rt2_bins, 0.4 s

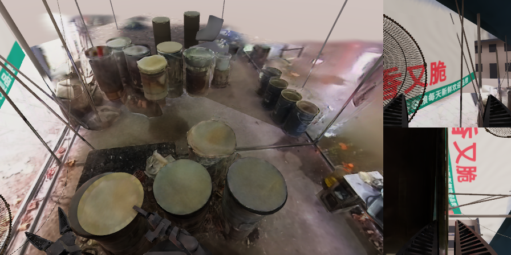R 377 251 5, 51 86 0, 0 0 100, 25. L 222 555 303, 64 75 15, 76 -65 -2, 119. Camera -53 -67 1160, 70 -3 -71, -2 -100 2

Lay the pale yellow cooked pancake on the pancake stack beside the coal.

0 128 128 128 128 127 128 255 128 128 128 128 128 128 3
